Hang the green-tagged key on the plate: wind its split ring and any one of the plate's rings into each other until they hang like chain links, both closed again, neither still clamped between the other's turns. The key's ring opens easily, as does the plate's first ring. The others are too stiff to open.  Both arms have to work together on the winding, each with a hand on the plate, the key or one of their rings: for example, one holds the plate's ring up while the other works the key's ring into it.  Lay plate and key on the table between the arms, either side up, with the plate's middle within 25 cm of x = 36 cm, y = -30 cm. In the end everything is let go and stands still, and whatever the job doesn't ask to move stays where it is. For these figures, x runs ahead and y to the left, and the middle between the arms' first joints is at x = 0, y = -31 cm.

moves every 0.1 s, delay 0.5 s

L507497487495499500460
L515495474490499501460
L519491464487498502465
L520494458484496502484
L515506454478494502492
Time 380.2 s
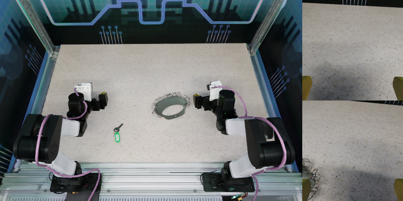C559 R561713389482547586598498521095 L429714390511543589599491492095

L512511455476493503500
L510507456476492503500
L511501456478492504500
L508499460480492504500
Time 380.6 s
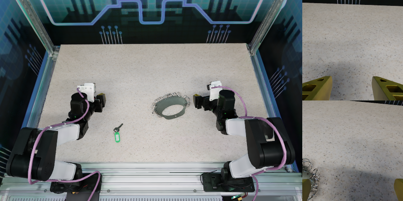C559 R561713389482547586598498521095 L435708384513547587599492490044

L506500458479491504500
L505501456478490504500
L503499460481491504500
L503499459481491505500
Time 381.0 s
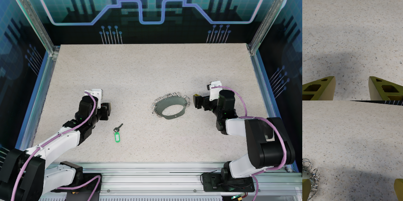C559 R561713389482547586598498521095 L443710371511564576599492492040

L503499456479491505500
L502500464482492505500
L501502461480492506500
L500503460479492507500
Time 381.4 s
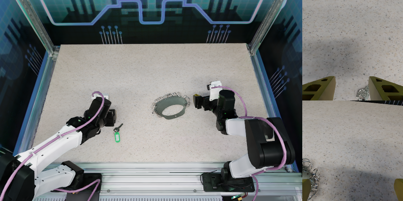C559 R561713389482547586598498521095 L450709359508578563600493496040

L501502463482494506500
L500507469487494504500
L497513474491495503500
L496516478494496503500
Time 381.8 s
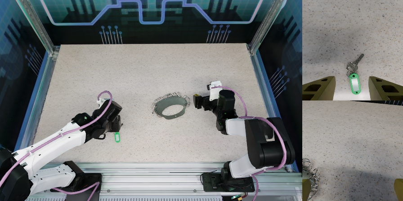C559 R561713389482547586598498521095 L455708349505587549600494500040

L495518480495497504500
L494518482495497504500
L494515486496498504500
L494513489497498503500
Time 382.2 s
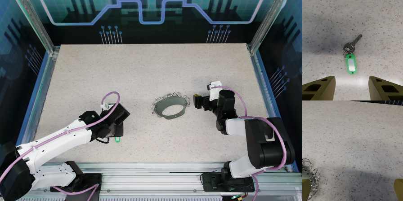C559 R561713389482547586598498521095 L458709341502592538600496504040

L496513490498498503500
L498512491499498502500
L498511492
L497508495
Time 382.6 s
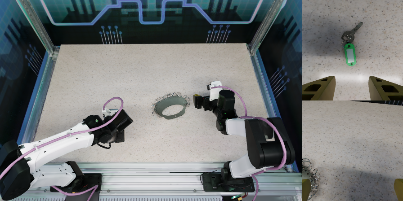C559 R561713389482547586598498521095 L459713336501594535600497506040

L496506497
L496504498
L495504497499499503500
L495504497499499503500
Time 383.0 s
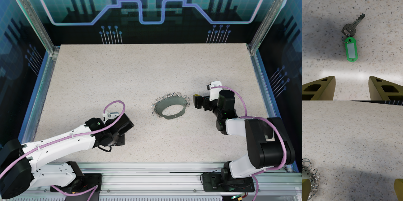C559 R561713389482547586598498521095 L459716334500594533600498506040

L495504497499499503500
L495504497500499503500
L495503498
L495501499
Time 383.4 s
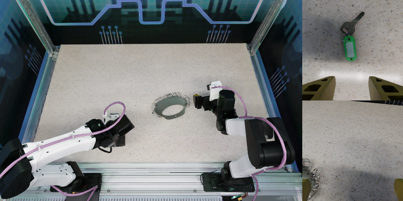C559 R561713389482547586598498521095 L459716333500594534600497507040

L496500500
L497500500
hold
hold
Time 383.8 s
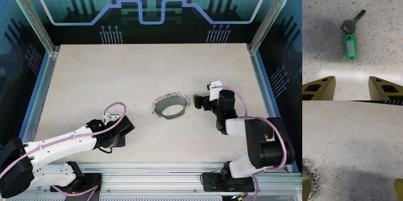C559 R561713389482547586598498521095 L459717333499594533600498507040

hold
hold
L499508504499499500500
L499516508499497500500
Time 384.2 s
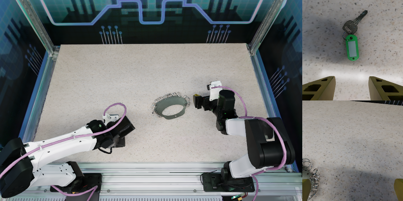C559 R561713389482547586598498521095 L458717333498594534600499508040

L500523513499495500500
L503523517501494498500
L506514516502495496500
L507511516503496495500
L507509516503496495500
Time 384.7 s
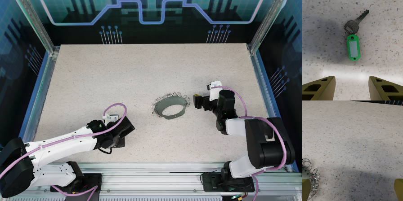C559 R561713389482547586598498521095 L457719333497594533600501508040

L505511514503496496500
L505510512502496497500
L505508511502497497500
L504507510502497497500
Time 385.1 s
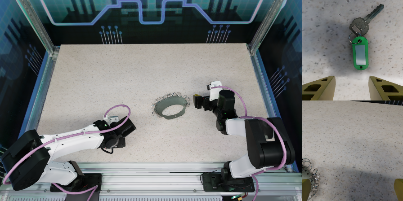C559 R561713389482547586598498521095 L456726335492595531599504513040

L503505508502498497500
L503506507502498497500
L503507507502498497500
L503506506502498497500
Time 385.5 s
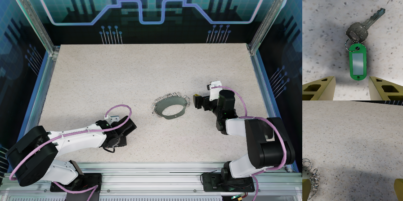C559 R561713389482547586598498521095 L457730337492595531599503515040

L502503506502498497500
L503501507502498497500
L502501506
L501501505
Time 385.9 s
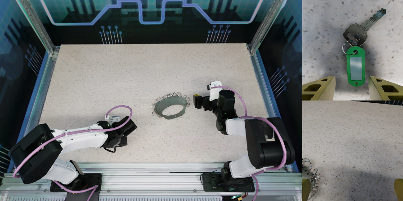C559 R561713389482547586598498521095 L457732337493595531599503516040

L501501505
L500500503
L500500502
hold
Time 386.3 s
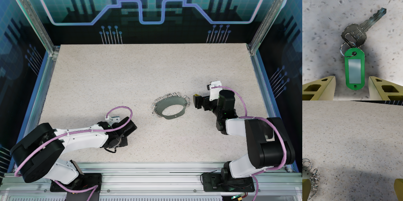C559 R561713389482547586598498521095 L457733338493595532599501516040

hold
hold
hold
L501501499499500500472
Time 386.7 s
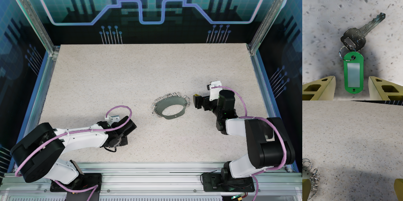C559 R561713389482547586598498521095 L457733339494594533599500517040

L501501499499500500472
L501501499499500500486
L500501499499500501492
L500501499499500501492
